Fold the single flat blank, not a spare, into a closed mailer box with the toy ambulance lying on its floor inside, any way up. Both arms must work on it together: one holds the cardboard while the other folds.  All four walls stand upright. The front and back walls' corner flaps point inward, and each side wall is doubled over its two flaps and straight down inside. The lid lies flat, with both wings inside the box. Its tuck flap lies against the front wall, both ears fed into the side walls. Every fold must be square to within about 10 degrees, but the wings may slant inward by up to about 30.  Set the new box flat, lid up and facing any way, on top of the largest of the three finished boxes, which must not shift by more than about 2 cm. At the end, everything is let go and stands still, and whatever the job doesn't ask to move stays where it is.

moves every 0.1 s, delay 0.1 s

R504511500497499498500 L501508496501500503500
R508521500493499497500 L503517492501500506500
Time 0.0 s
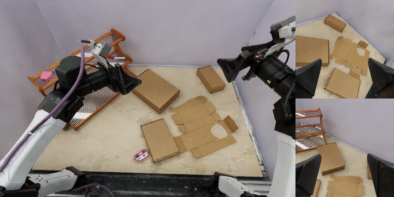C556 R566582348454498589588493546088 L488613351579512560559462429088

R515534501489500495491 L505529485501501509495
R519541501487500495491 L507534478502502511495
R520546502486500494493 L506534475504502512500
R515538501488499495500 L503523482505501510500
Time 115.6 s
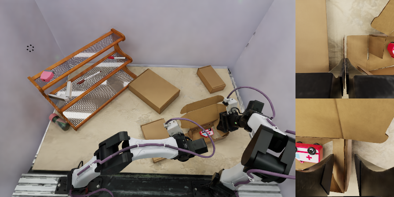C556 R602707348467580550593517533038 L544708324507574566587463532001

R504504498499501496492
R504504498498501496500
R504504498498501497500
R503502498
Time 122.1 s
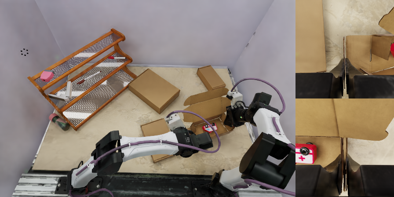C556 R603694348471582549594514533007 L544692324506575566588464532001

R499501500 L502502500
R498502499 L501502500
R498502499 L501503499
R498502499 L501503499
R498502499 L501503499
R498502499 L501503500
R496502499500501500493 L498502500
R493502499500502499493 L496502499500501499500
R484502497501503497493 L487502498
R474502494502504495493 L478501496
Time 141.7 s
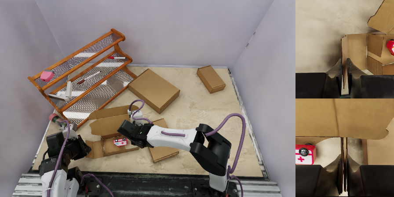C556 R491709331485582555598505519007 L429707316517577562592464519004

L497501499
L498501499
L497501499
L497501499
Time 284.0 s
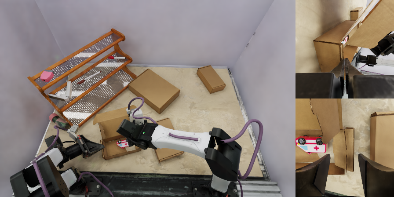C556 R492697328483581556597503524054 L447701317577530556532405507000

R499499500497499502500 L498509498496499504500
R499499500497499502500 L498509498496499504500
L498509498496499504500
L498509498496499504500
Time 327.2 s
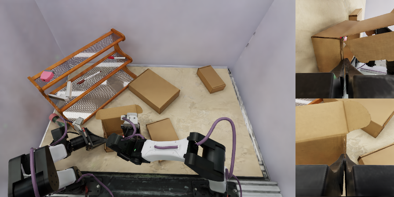C556 R490685342508521597600496493001 L450701325580529552532405505000

R500501490506498500499 L495509503499497506500
R500502489507498500499 L496509502499498506500
R500502490505498499499 L496509502499498506500
R500505491503498498499 L495509502499497505500
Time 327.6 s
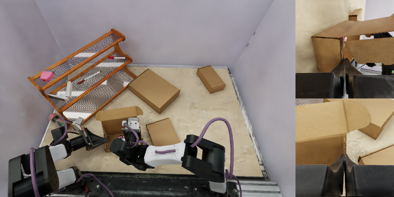C556 R490685340506512599600500494001 L450701325580529552532405504000

R500507493501499496499 L495509503499497505500
R499507494500499496499 L495509503499497506500
R499507494500499496499 L496509502499498505500
R499507494500499496499 L495509502499498505500
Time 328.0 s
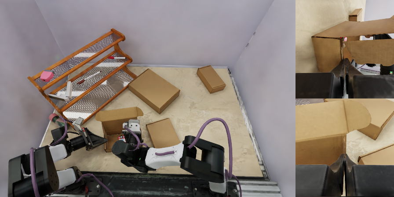C556 R490685339506510599600500494001 L450701325580529552532405504000

R499507494499499496499 L495509502499497505500
R500507494499498496499 L495509502499497505500
R499507494499498496499 L496509502499498505500
R500507495499498495499 L496509502499498505500
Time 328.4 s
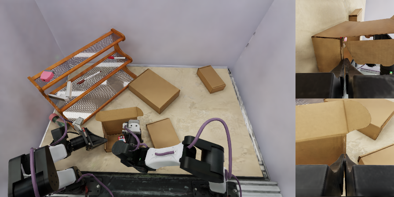C556 R490685339506509599600500494001 L450701325580529552532405504000

R500507495499498496499 L496509502499498505500
R499507496499498496499 L496509502499498505500
R499507497499498496499 L496509502499498506500
R499507498499498496499 L496509502499498505500
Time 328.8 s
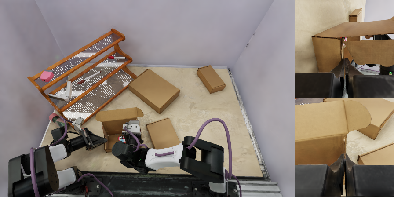C556 R491685339507509599600500493001 L450701325580529552532405504000

R499507498498498496499 L495509502499497505500
R498506498498498496499 L495509502499497505500
R499506499498498496499 L495509502499497505500
R499505499499498497499 L496509502499498505500
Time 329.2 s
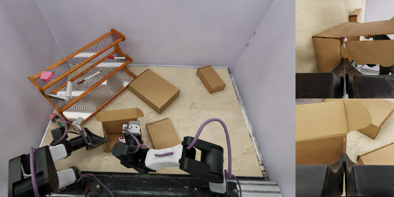C556 R491685338507508599600500493001 L450701325580529552532405504000

R499505499499498497499 L496509502499498505500
R499504499499498497499 L496509502499498505500
R499504499499498497499 L496509502499498505500
R499504499499498497499 L496509502499498505500
R499504499499498497499 L496509502499498505500
R499504499499499497499 L495509502499497505500
R499504499 L495509502499497505500
R499504500 L495509502499497505500
R499504499 L496509502499498505500
R499503500 L496509502499498505500
R499503500 L496509502499498505500
R500502500499499498514 L496509502499498505500
R500501501499499498508 L496509502499498505500
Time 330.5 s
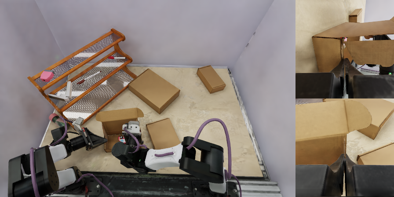C556 R491685338507508599600499493001 L450701325580529552532405504000

R500500501499499499522 L496509502499498505500
R503486508502505508514 L495509502499497505500
R503472512505508516517 L495509502499497505500
R503468513506510519506 L495509502499497505500
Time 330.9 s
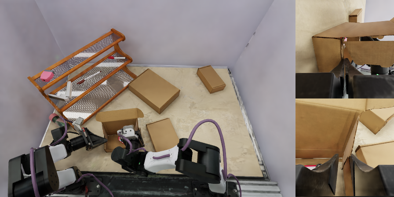C556 R490694335499516599598479504024 L450701325580529552532405504000

R504467508507511520500 L496509502499498505500
R505468502507511519500 L496509502499498505500
R505468490507510518500 L496509502499498505500
R505467481507510516500 L496509502499498505500
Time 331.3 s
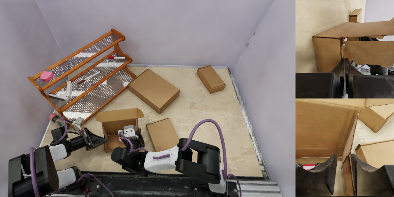C556 R490695335500517599598481503028 L450701325580529552532405504000

R500465478507508517500 L496509502499498505500
R497464481507507517500 L496509502499498505500
R503467493504506520500 L495509502499497505500
R508469502500505522500 L495509502499497505500
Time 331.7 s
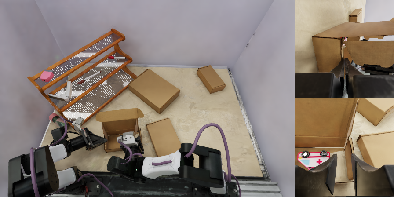C556 R489694327499518598599483504028 L450701325580529552532405504000

R516470506496502527491 L495509502499497505500
R522476507491498530491 L496509502499498505500
R527482508487495530486 L496509502499498505500
R523483510486495532492 L496509502499498505500
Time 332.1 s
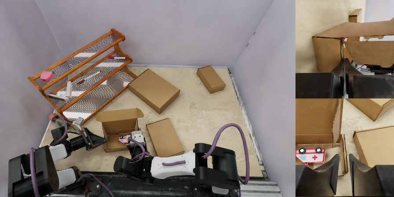C556 R495692325495523597599492506021 L450701325580529552532405504000

R518483508485494534489 L496509502499498505500
R516484506485493534494 L496509502499498505500
R512484507485492534488 L496509502499498505500
R509483508485492534493 L495509502499497505500
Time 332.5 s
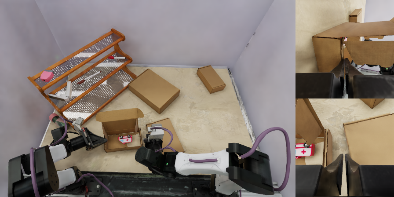C556 R508694326483540590598514513004 L450701325580529552532405504000

R499481512486492535500 L495509502499497505500
R492480514486491535500 L495509502499497505500
R486480517487491535500 L496509502499498505500
R483479518488490535500 L496509502499498505500
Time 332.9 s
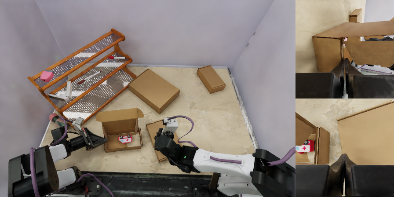C556 R515696329468551580592537514000 L450701325580529552532405504000

R483476519489490535500 L496509502499498505500
R482473519490490535500 L496509502499498505500
R483470521491490535500 L496509502499498505500
R484472521491490534500 L496509502499498505500
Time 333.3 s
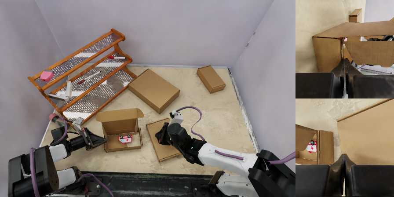C556 R515699333451555568580559510000 L450701325580529552532405504000

R486475521491490533500 L495509502499497505500
R487475521492490532500 L495509502499497505500
R486473523493490532500 L495509502499497505500
R485470525494490532500 L496509502499498505500
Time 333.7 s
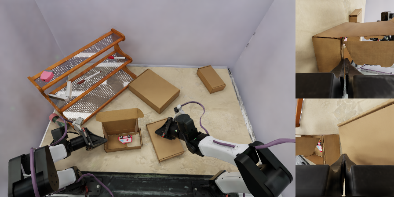C556 R515702337436553555565576502000 L450701325580529552532405504000

R475466531496489532500 L496509502499498505500
R464460537499488532500 L496509502499498505500
R454456542502488531500 L496509502499498505500
R453457543503488529500 L496509502499498505500
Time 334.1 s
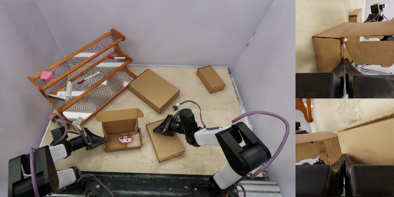C556 R512706341423548542550586492000 L450701325580529552532405504000

R463461537505492524500 L496509502499498505500
R471464531506496519500 L495509502499497505500
R474466522508500514500 L495509502499497505500
R472467518509502511500 L495509502499497505500
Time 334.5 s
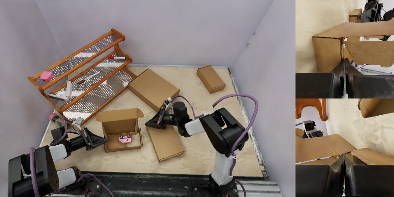C556 R501704349412535531534594490000 L450701325580529552532405504000

R465469515510502509500 L496509502499498505500
R461472514510502508500 L496509502499498505500
R462471514510502508500 L496509502499498505500
R465471514509502508500 L496509502499498505500
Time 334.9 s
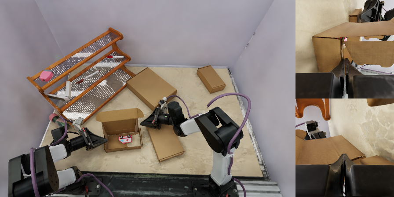C556 R495704349411534530532594491000 L450701325580529552532405504000

R476470511508501509500 L496509502499498505500
R485469509507500509500 L496509502499498505500
R491469504506497508500 L495509502499497505500
R493468498505494507500 L495509502499497505500
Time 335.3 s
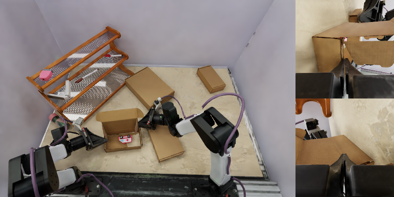C556 R488703347410533527532594492000 L450701325580529552532405504000

R493468498505494507500 L495509502499497505500
R493466496505493506500 L496509502499498505500
R493464494506492506500 L496509502499498505500
R494464491506490506500 L496509502499498505500
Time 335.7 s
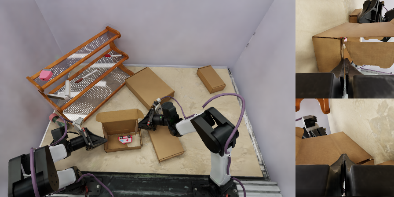C556 R488704345409535523533594489000 L450701325580529552532405504000

R493464493507491507500 L496509502499498505500
R492464494508491508500 L496509502498497505500
R492464495508491508500 L496509502498498505500
R492464493508491508500 L496509502498498505500
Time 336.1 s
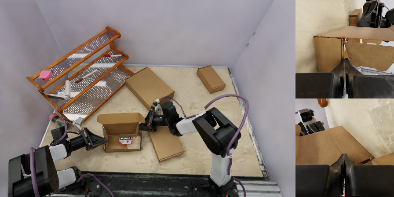C556 R489704342409537518535593489000 L449701325580529552532405504000

R492464493507491507500 L496509502498497505500
R491464495508492508500 L495509502498497505500
R490463498508493508500 L495509502498497505500
R489464500509494509500 L496509502498497505500
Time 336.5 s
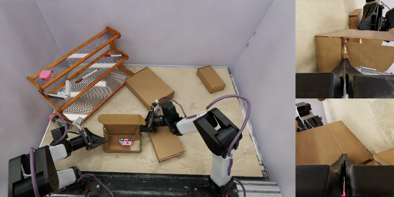C556 R489704340408538513537592489000 L449701325580529552532405504000

R489464501509495509500 L496509502498498505500
R490464502509496509500 L496509502498498505500
R490464502509496509500 L496509502498497505500
R489464502509496509500 L496509502498497505500
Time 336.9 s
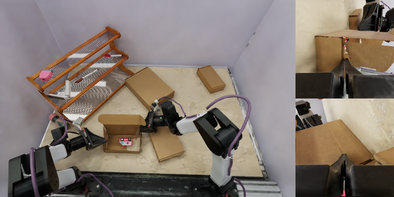C556 R489703339408538511537592490000 L449701325580529552532405504000

R490466503509497509500 L496509502498497505500
R493475505507499507500 L496509502498497505500
R498488507505501504500 L496509502498497505500
R501498508502503501500 L496509502498497505500
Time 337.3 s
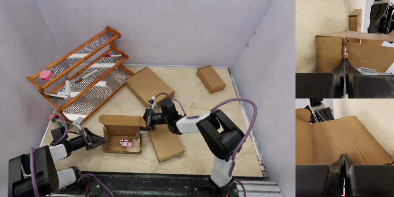C556 R486694338405530508530595498000 L449701325580529552532405504000

R501502508500503500500 L496509502498497505500
R502503508500503499500 L496509502498497505500
R501504507500503499500 L496509502498497505500
R501505505499503499500 L496509502498497505500
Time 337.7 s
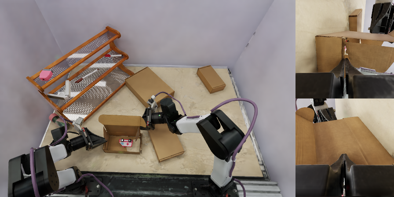C556 R485693339405529508529596500000 L449701325580529552532405504000

R501505505499503499500 L496509502498497505500
R502505504499502498500 L496509502498497505500
R502506503 L496509502498497505500
R502506502 L496509502498497505500
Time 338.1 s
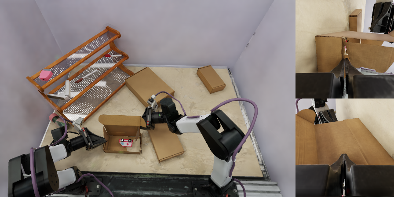C556 R485693339405528510529596500000 L449701325580529552532405504000

R501505501 L496509502498497505500
R500505499 L496509502498497505500
R500505499 L496509502498497505500
R500505498 L496509502498497505500
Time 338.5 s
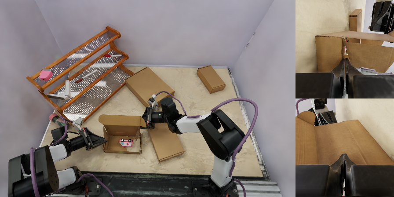C556 R486693340405529511529596500000 L449701325580529552532405504000

R500504498 L496509502498497505500
R500503499 L495509502498497505500
R500502499 L495509502498497505500
L496509502498497505500
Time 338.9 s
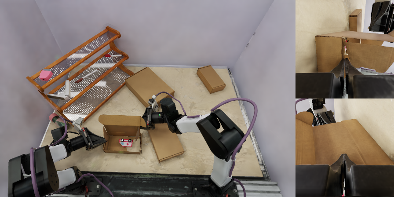C556 R486694340405530510530595498000 L449701325580529552532405504000

L496509502498498505500
L496509502498498505500
L496509502498497505500
R501499504501505501500 L496509502498497505500
R502498508502509501500 L496509502498497505500
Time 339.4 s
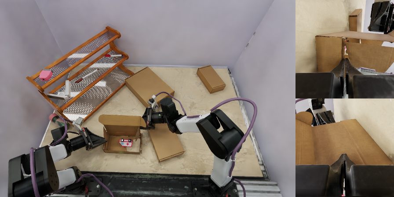C556 R486694340405530510530595498000 L449701325580529552532405504000

R504497510502514500500 L496509502498497505500
R507497509502517500500 L496509502498497505500
R508495508501519500500 L496509502498497505500
R507489506503517502500 L495509502498497505500
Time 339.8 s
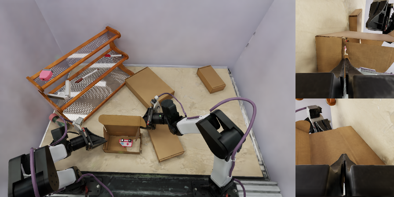C556 R488698343408533521533594496000 L449701325580529552532405504000

R505483505504515503500 L495509501498498505500
R502482501504510504500 L495509501498498505500
R501484499503506504500 L495509501498498505500
R500486497502503504500 L494509501498498505500
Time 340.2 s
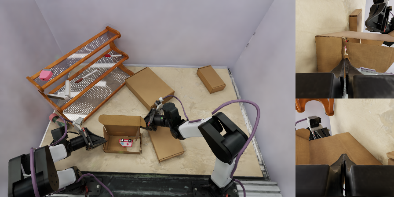C556 R489697344412534531534594493000 L449701325580529552532405504000

R500487496502502504500 L494509501498498505500
R501487495501502503500 L494509501498498505500
R501488495501501503500 L493509501498498505500
R500488495501501503500 L493509501498498505500
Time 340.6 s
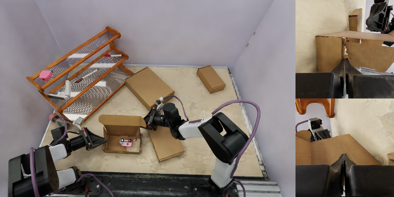C556 R489697344412534533534594493000 L449701325581529552532405503000

R500488495501501503500 L493509501498497504500
R499491497501501503500 L494509501498497504500
R500496499 L494509501498497505500
L494509502498497505500
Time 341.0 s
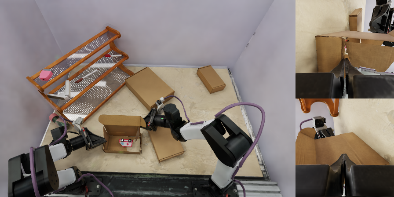C556 R489694343411531534531595494000 L449701325581529551532405503000

R500502501 L494509501498497505500
R501502501 L494509501498497505500
R501503501 L494509502498497505500
R501503500 L494509502498497505500
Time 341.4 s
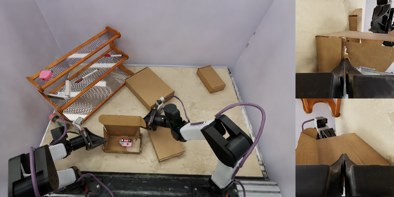C556 R489693343411530535530595494000 L449701325581529551532405503000

R501503500 L494509501498497505500
R501503500 L494509502498497505500
R501503500 L494509502498497505500
R501503500 L494509501498497505500
R500503500 L494509501498497505500
R500502500 L494509501498497505500
R500502500 L494509501498497505500
R500502500 L494509501498497505500
R500502500 L493509501498497505500
R500502500 L493509501498497505500
R500502500 L492509501498497505500
L493509501498497505500
R500500497 L493509501497497505500
R500499494 L493509502497498505500
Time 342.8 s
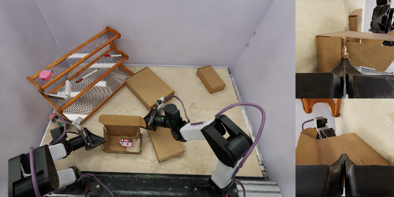C556 R489693343411530535530595494000 L449701325580529552532405503000

R500498489500499499500 L493509502497498505500
R500496487 L494509502497497505500
R498493487500498500500 L494509502498497505500
R498490488501497501500 L494509502498497505500
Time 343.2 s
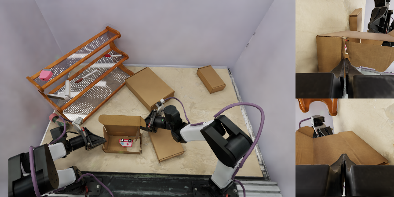C556 R489695341412532534532595492000 L449701325581529551532405504000

R498490489501497501500 L494509502499497505500
R499492488500496501500 L494509502499497505500
R499493487500496501500 L494509502499497505500
R499493488500496501500 L494509501498497505500
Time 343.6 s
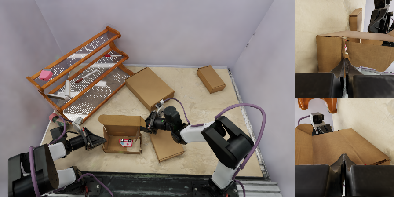C556 R489695339411533533532594493000 L449701325581529551532405504000

R498492489500496501500 L494509502499497505500
R498491490501496502500 L494509502498497505500
R498490491501496502500 L494509502498497505500
R498490491501496502500 L494509501499497505500
R497490491501496502500 L494509502499497505500
R497489491501496502500 L494509502499497505500
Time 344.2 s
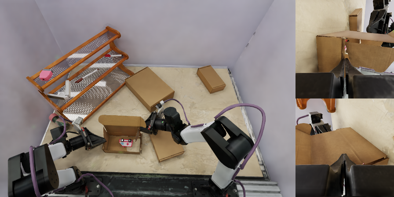C556 R490696339412533533532594492000 L449701325581529551532405504000

R497490492501497502500 L494509501498497505500
R498493494 L494509502498497505500
R499498495 L494509502499497505500
R500502497 L494509502499497505500
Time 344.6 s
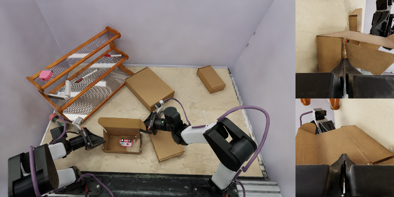C556 R489693337410531531531595494000 L449701325581529551532405504000

R501503499 L494509502499497505500
R501502500 L494509502499497505500
R501502501 L494509502498497505500
R501502502 L494509502498497505500
